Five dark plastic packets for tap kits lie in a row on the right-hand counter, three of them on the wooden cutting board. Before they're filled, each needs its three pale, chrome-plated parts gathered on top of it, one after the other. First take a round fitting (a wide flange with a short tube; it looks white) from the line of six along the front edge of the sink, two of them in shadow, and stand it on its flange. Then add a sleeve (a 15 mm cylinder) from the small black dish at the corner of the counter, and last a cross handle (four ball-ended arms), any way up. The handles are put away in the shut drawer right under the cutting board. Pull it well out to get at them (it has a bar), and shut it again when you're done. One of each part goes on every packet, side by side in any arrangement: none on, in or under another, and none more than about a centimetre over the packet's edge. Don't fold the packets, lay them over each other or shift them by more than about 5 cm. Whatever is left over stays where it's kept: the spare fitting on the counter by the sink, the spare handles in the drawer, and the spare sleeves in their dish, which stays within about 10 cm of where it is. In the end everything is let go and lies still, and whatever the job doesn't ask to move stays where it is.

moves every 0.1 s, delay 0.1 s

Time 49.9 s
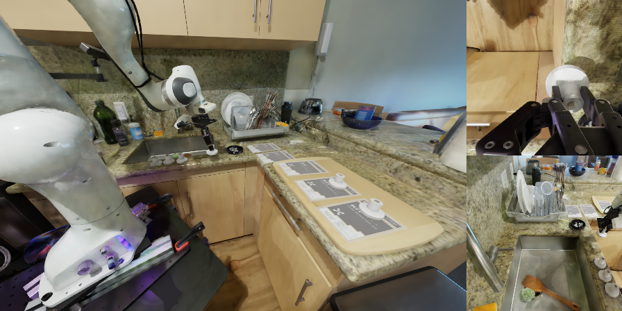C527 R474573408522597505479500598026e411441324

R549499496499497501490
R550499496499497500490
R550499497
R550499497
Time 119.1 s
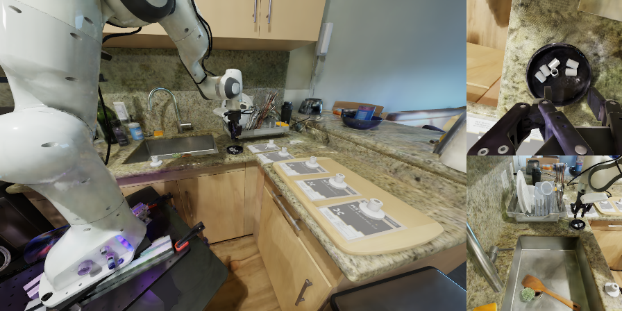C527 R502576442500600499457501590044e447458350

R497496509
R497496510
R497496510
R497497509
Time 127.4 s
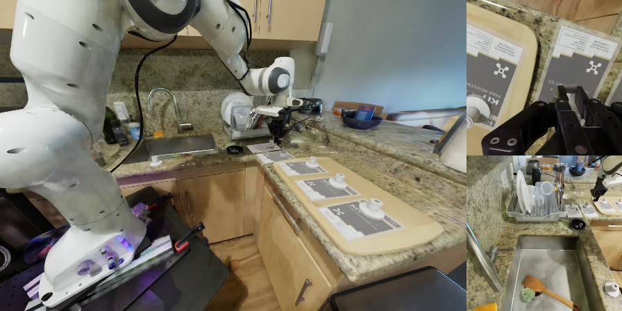C527 R555570412504600498451503587014e463465344

R514537502501497504490
R510534505502497503490
R509529506502497502490
R509524506502498501490
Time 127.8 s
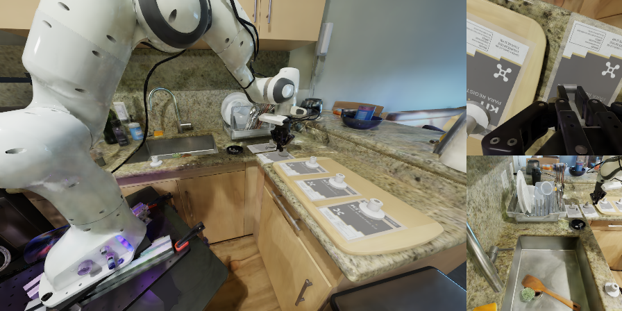C527 R559579410501600498450502587014e468471345

R509521505502498501490
R509518505502498500490
R508517504
R508517504
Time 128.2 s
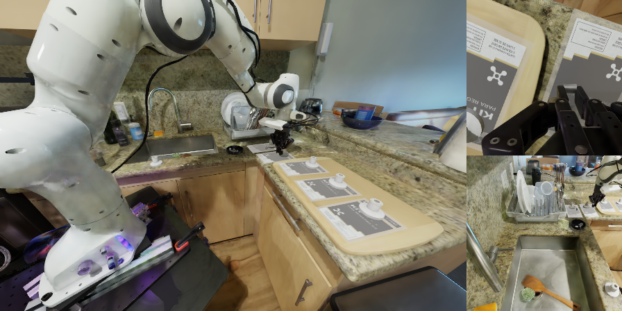C527 R559584410500600498450502587014e469473346

R507517503
R507517503
R507514503
R506511503
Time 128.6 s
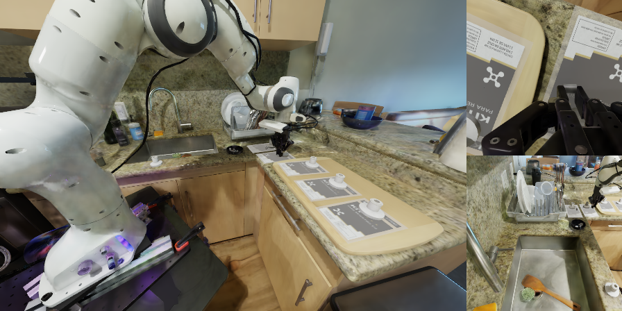C527 R559586410500600499450501587014e470474346

R506509503
R506508503
R506508503
R506508503
R506507503
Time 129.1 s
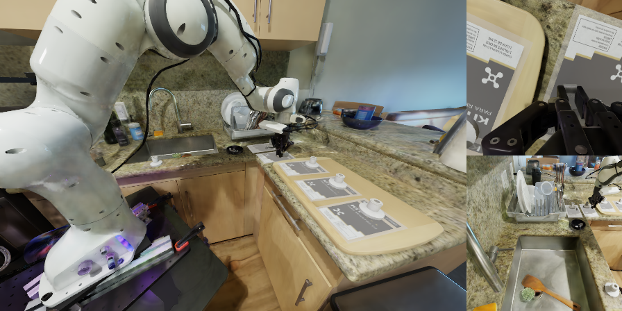C527 R559587411501600499450501586014e470474346

R505506502
R504503502
R502501501
hold
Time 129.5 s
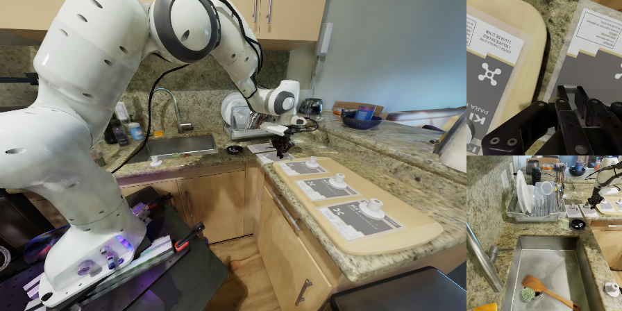C527 R561589411501600499448501586014e471476347

hold
R499498499
R498499499
R498499499
R498499499
R498499499
R498499499
R498499499
R498501499
R498503499
R498503499500500501514
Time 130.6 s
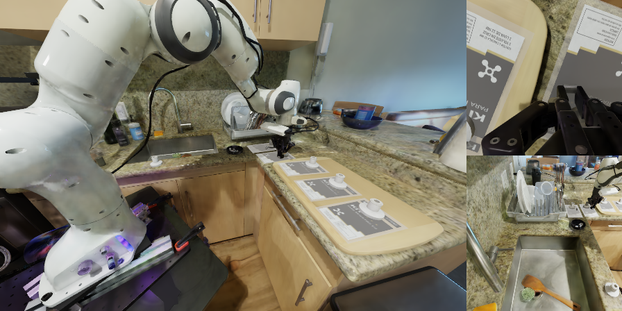C527 R562589411501600500448501585014e472477347

R498503499500500501512
R498503499500500501512
R498503499
R498503499
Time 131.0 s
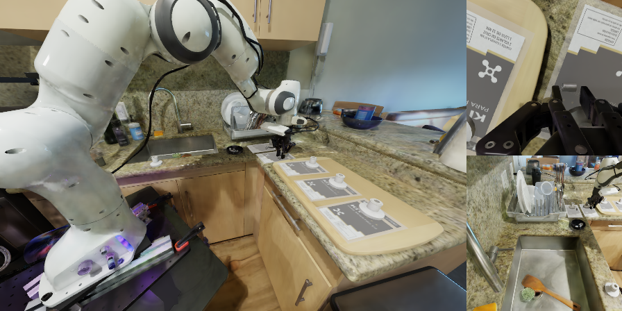C527 R562589411501600500448501586026e472477347

R498502500
R498501500
hold
hold
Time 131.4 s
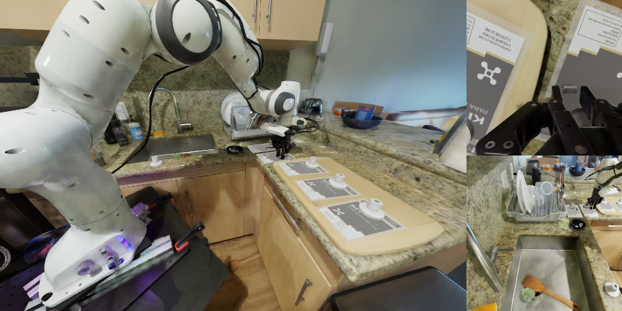C527 R561590411500600500448500586026e472477347

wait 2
R499490500
R499480500
R499461500
R500443500
R488442505500495500518
R476449510500490500518
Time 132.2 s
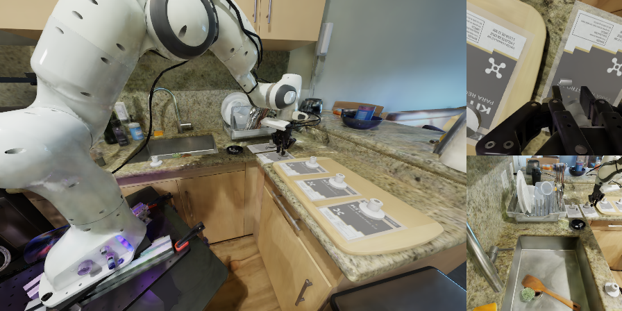C527 R561581412500600500448500585027e470474346

R464468515500485500514
R456485516500482500505
R452495514499480499500
R452499513499479499500
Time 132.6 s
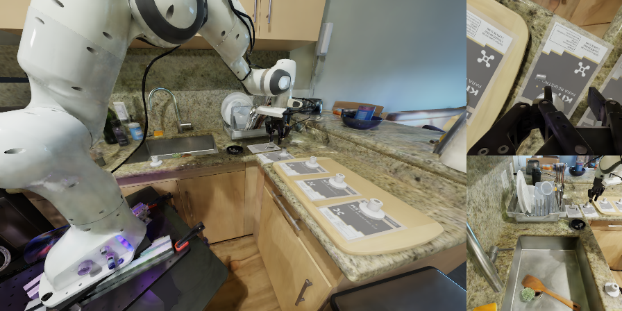C527 R554571417499600501438499578044e465468345

R454498514499479497500
R456497514500479496500
R457496514500478496500
R458496513500478495500
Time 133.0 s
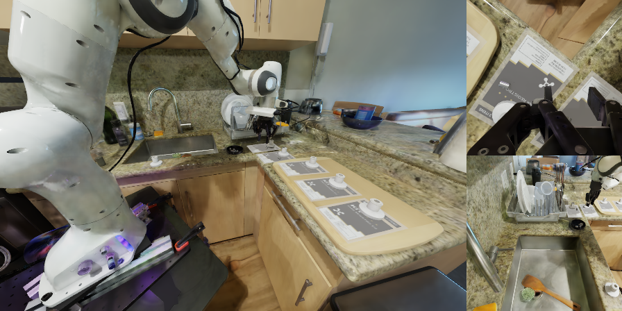C527 R538572423496600500421496562044e460464345

R458496513500478495500
R459496513500478495500
R459496513500478495500
R461496514500477494500
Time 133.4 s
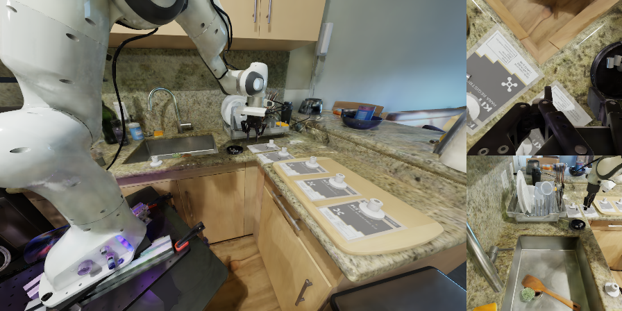C527 R524572429495600500410495543044e455460345

R461496514500477494500
R461496515500477494500
R463497514500478495500
R467498513500480495500
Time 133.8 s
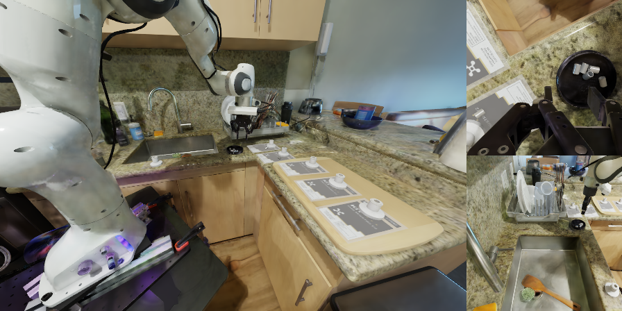C527 R511572435495600500402496522044e451457345

R476499510501484495500
R482501508501487495500
R487502507501489495500
R490502506501490494500
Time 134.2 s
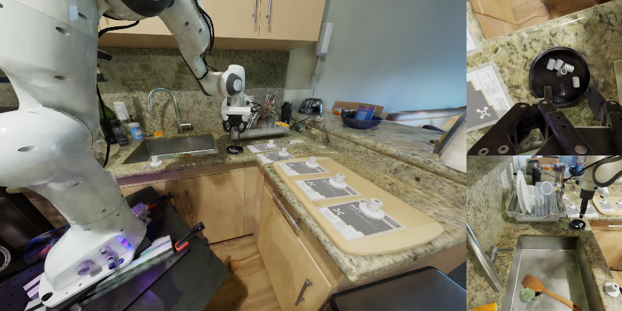C527 R502573438495600499400495507044e448456346

R492501506501491494500
R495500505501493495500
R496500505501494495500
R498500504501495495500
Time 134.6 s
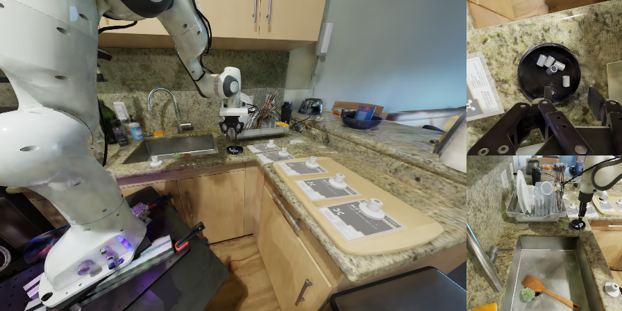C527 R497574440496600499400496498044e447456347

R498501505502495495500
R497501505502494495500
R499501505502495495500
R501499504501496495500
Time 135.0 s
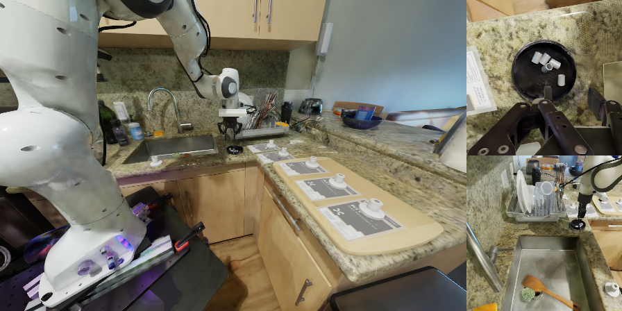C527 R495576441496600499400496494044e447456347

R503498503501498495500
R505497503501499495500
R505497503501499496500
R505497503501499496500
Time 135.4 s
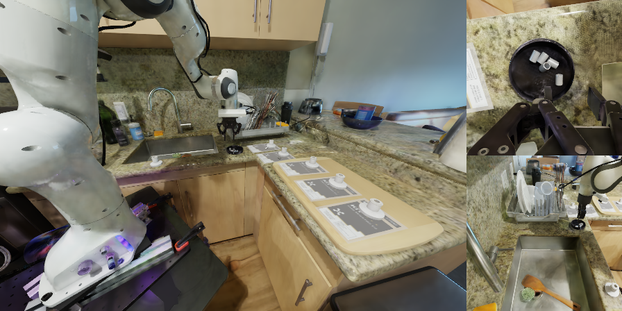C527 R494576441496600499400496492044e447456347

R504497502501499496500
R503498501501500497500
R502498500
R501499498
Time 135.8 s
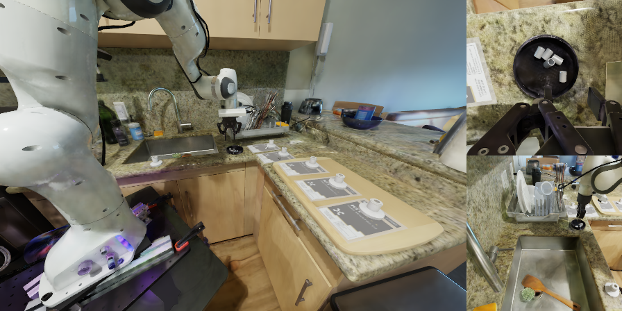C527 R495575442499600500401499490044e447456347

R501500498
hold
hold
hold
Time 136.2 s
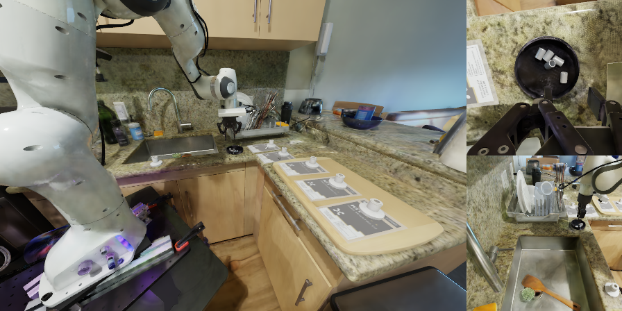C527 R495575441500600500400500491044e446455347

hold
hold
R501508497500500500472
R501516493500500500472
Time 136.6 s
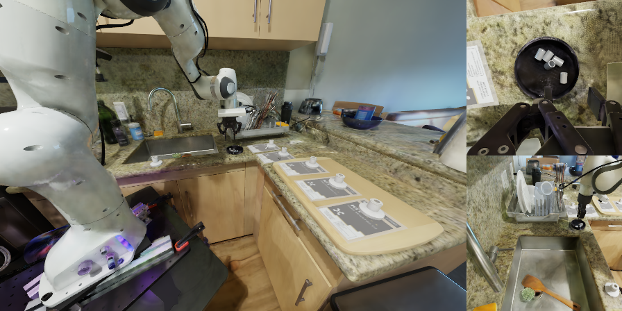C527 R495575441500600500400500491042e446455347

R501523493500500500476
R500526496500500501485
R500521500500500501495
R500519503
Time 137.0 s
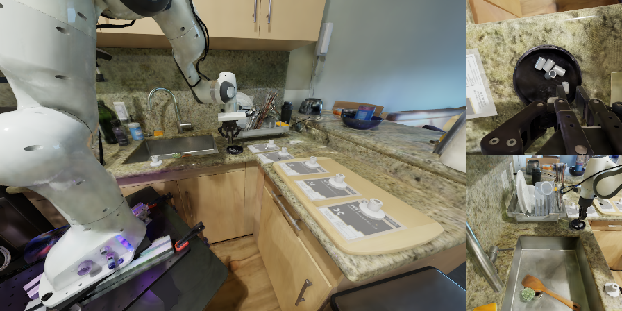C527 R496580439501600500400501491015e447456347

R500517504
R500513505
R500514504
R501514504
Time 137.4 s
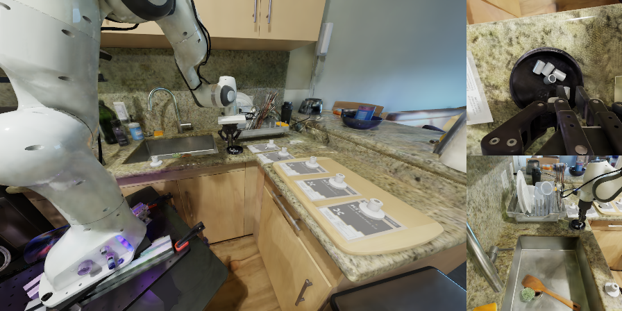C527 R495583439501600499400501491015e448457348

R501512504
R501512504
R501512504
R501513504
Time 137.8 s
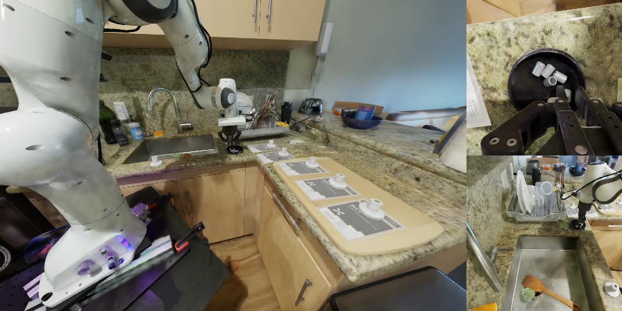C527 R495586438501600499400501491015e449458349

R501514504
R500512504
R500510504
R500507504
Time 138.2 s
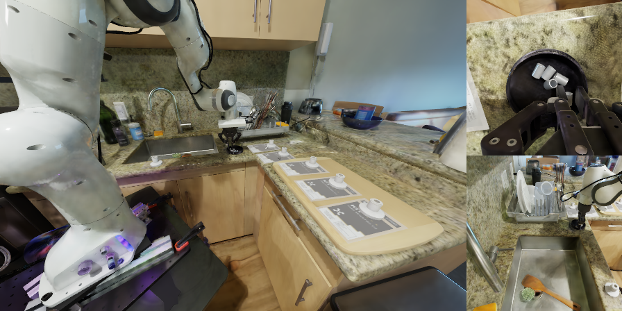C527 R495588438501600499400501491015e449459349

R501506504
R501505504
R501505504
R501504504500500501485
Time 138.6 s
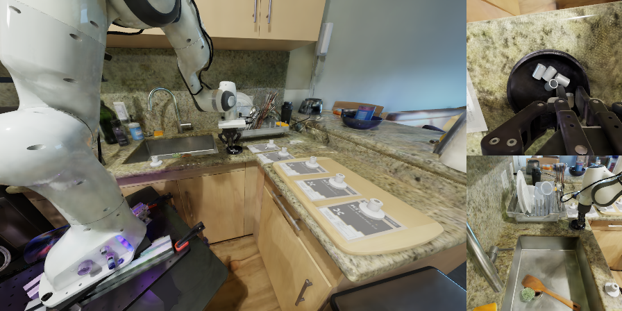C527 R495588439501600500400500491015e450459349

R502502504500500500485
R502500504500500500488
R501500503500500500490
R500500501500500500490
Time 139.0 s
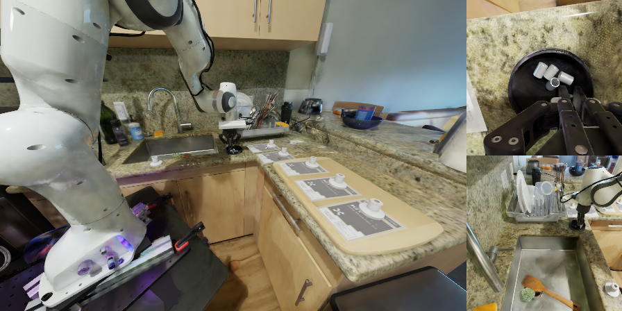C527 R495589439500600500400500491009e451460350

R500500500500500500490
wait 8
R499491499500501500491
R499482499500502500491
R501464498500509500491
R502447496499516501491
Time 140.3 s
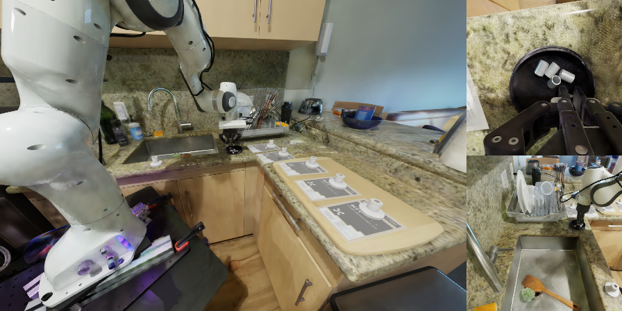C527 R496589440500600500400500492009e451460350

R510442486499520501491
R518445478500522501491
R526461469500522501491
R532478464500522502491
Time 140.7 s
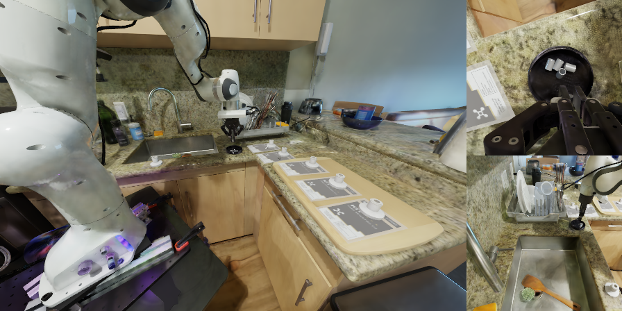C527 R501575438502600500401502511009e446456347

R532489463500521503491
R531495464500520503491
R530496465501520503491
R529495468501519503491
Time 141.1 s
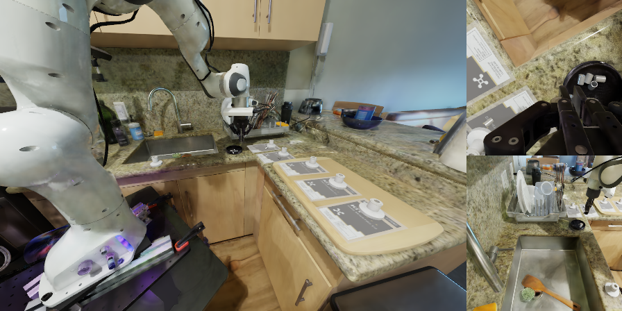C527 R513572428502600499405503531009e446454343

R529494469501520503491
R531493470501520502491
R531493471501520502491
R531493471501520503491
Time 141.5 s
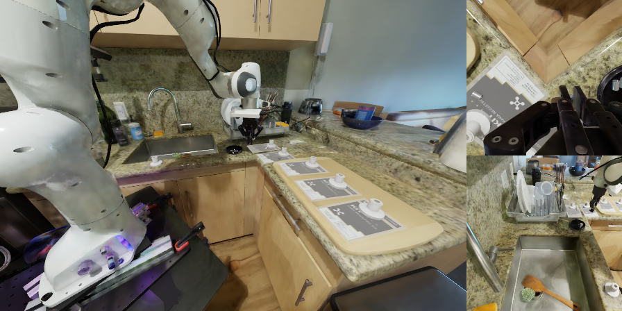C527 R524572418503600499413503549009e448454341

R532495472502520503491
R532496473502519503491
R533498474502519503491
R533498474502519504491
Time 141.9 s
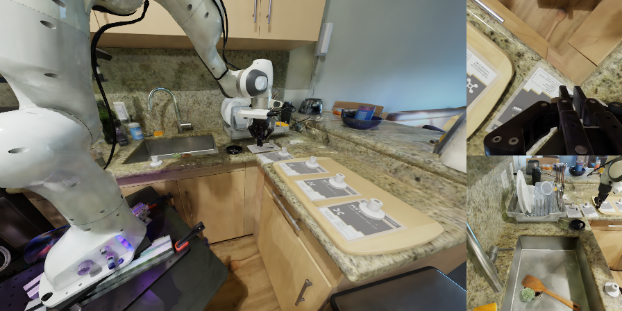C527 R534571409503600498424504565009e451455339

R532498475502519504491
R534498475502520504491
R534498475502520503491
R534499476502520503491
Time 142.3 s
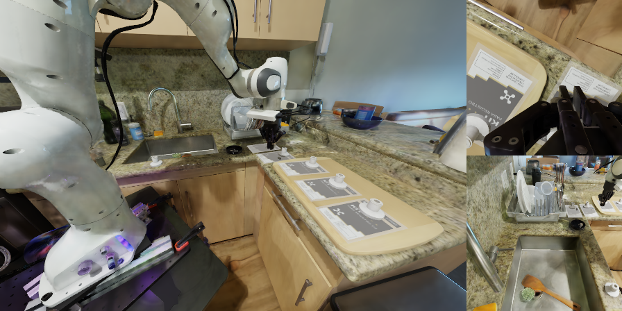C527 R545571399503600498438503578009e454457338

R534499476502519503491
R535499475502520504491
R535499476503519504491
R536499476503520503491
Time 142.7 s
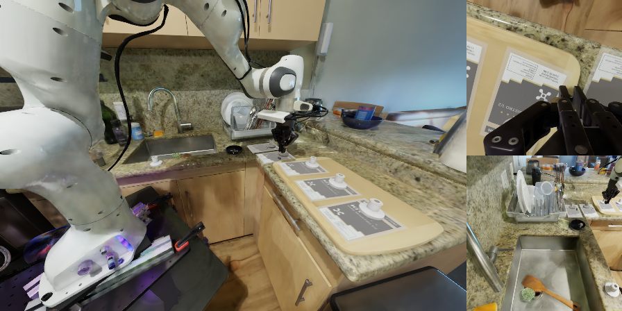C527 R556571390503600497454504589009e459459337

R536499476503520503491
R535499477503519503491
R535501477503519503491
R535503478503519503491
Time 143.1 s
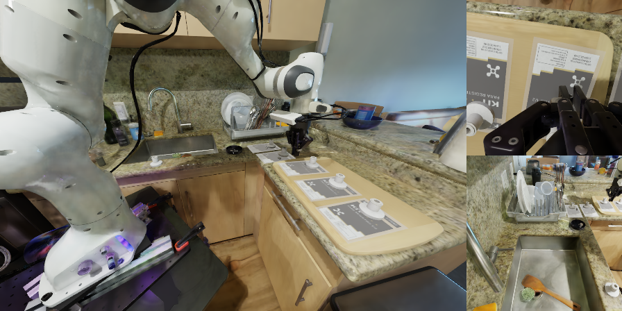C527 R567571381503600497473503596009e464463336

R524503486503514503491
R517512492503509503491
R511518497503505504491
R507522499503504504491
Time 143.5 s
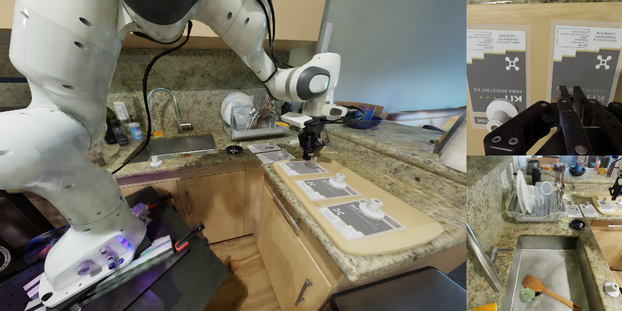C527 R575573375503600497485503599009e468467336

R505517500503503503491
R504515501503502502491
R503512503503501502491
R502510504504501501491
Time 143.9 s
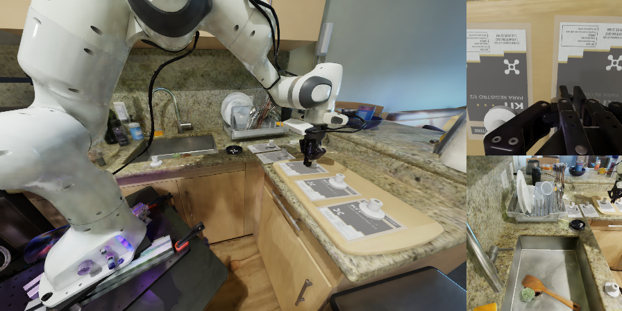C527 R577579374501600496487504599009e471471337

R502510504504501501491
R502508504504501501491
R502507504504501501491
R502507504504501500491
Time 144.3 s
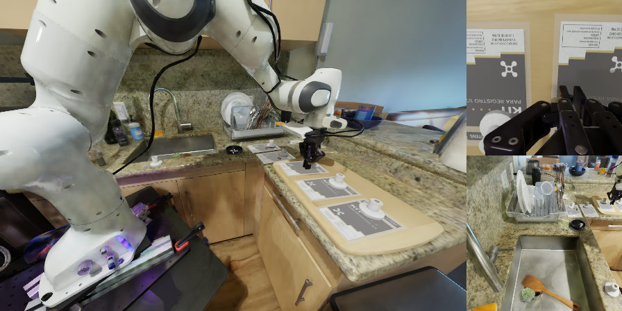C527 R577583374500600496487504599009e472472337

R502508504504501500491
R501506503504501501491
R500504503504501501491
R500501503504501501491
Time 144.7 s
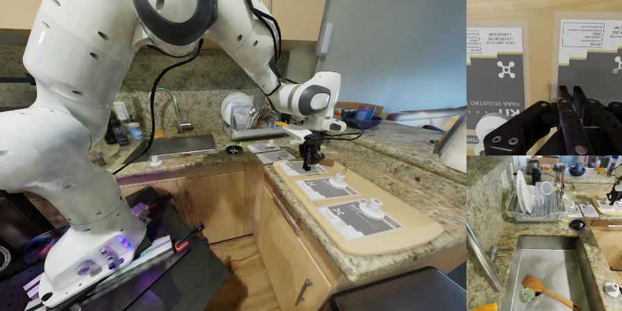C527 R577585374500600496487504599009e473473337

R501500503504501501491
R501499503504501501491
R501499503504501501491
R501499502503500500491
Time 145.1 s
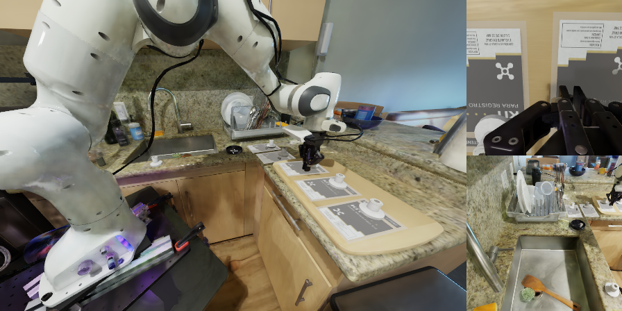C527 R577585374500600497488503599009e473473337

hold
hold
R499500502
R498500501
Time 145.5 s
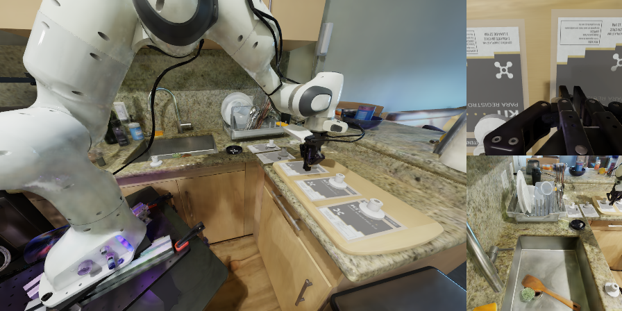C527 R577585375500600499489501599009e473473337

hold
hold
hold
hold
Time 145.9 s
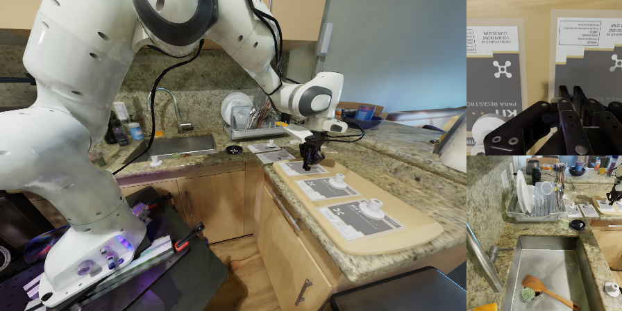C527 R577585375500600500488500599009e474473337

R499503499
R499505499
R499505500
R499504500
R499502500500500500514
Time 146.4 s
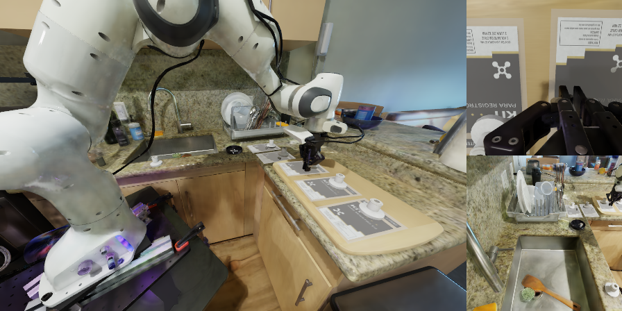C527 R577585375500600500488500599009e474474337

R499500499500500500512
R499500499500500500512
R499500499500500500510
hold
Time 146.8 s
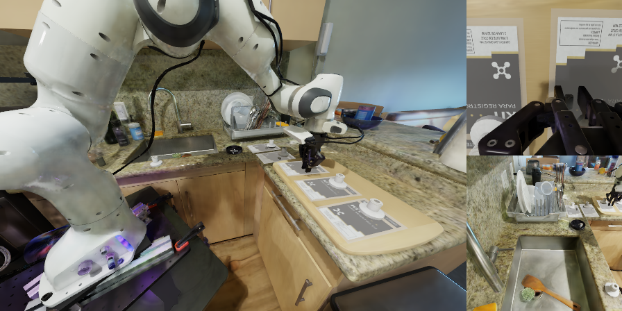C527 R577586375500600500488500599021e474474337

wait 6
R499490500
R499480500
R497463502500500500523
R493448504500500501523
R480454512499495502519
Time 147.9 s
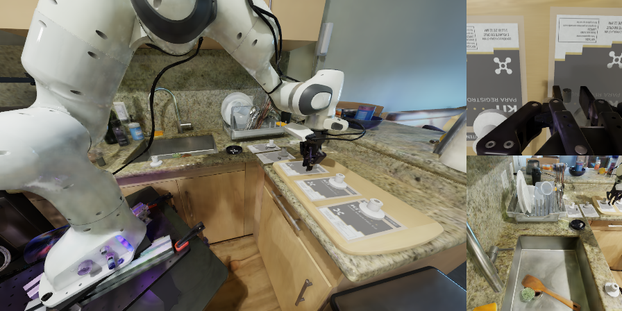C527 R578581375501600500488500599029e472472336

R469466521499491502510
R460482527499488502500
R454494528498486502500
R454499526497486502500
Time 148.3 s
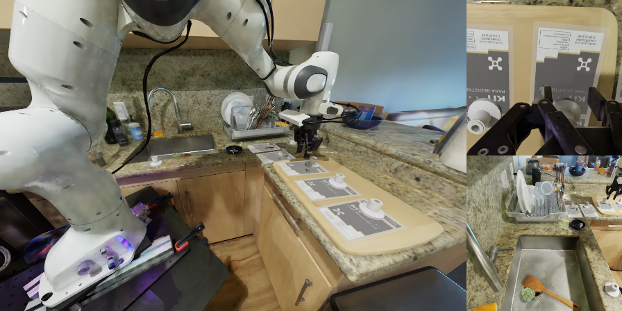C527 R572571382501600502479498598044e467466336

R457499525497485500500
R459498525497485499500
R461497523497485498500
R462497523497485498500
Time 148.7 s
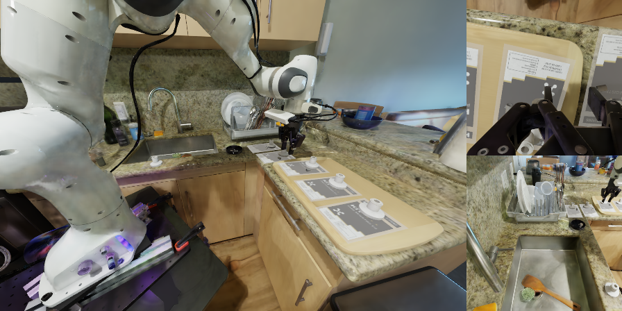C527 R559572393498600502465497594044e462462338

R462496523497485498500
R464496522497485498500
R464496523498485498500
R464497524498485497500
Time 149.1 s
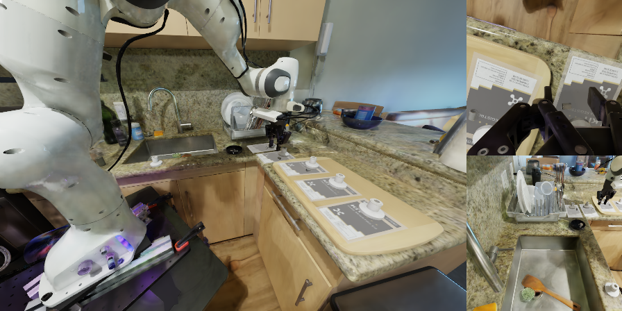C527 R547572402497600502452497588044e457459339

R465497523498485497500
R465497524497485497500
R465496524497485497500
R466496524498485497500
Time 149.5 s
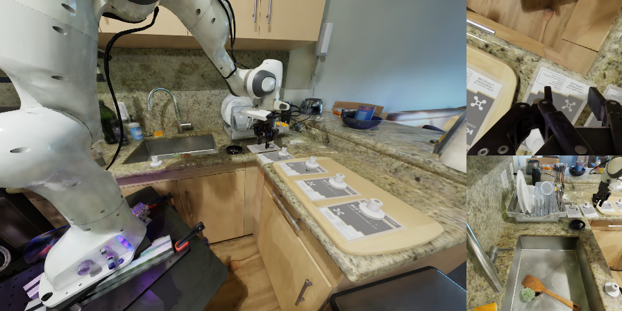C527 R537572410497600502441497581044e454457340

R467496525498485497500
R467496525498485497500
R468497524498485497500
R468497525498485497500
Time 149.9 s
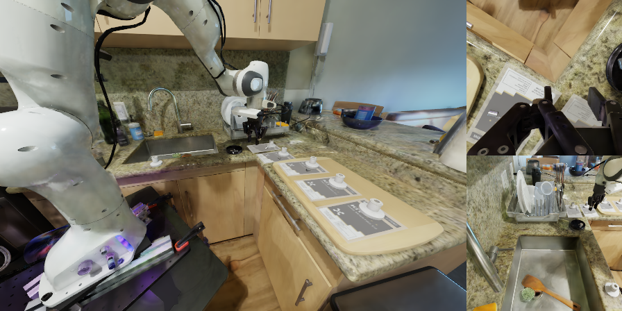C527 R524572420497600501428497569044e450455342

R468497526498485497500
R469497526499485497500
R472498524499486497500
R477500520499488497500
